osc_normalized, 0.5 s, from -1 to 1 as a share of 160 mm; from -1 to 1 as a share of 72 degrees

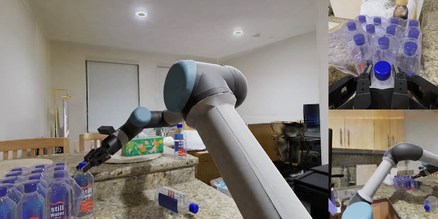R 749 142 165, 0 87 -50, 100 0 -1, 34. Camera 35 426 357, 71 -70 2, -70 -71 -2

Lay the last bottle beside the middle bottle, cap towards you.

[0.000, -0.005, 0.142, 0.001, 0.002, 0.007, 1.00]
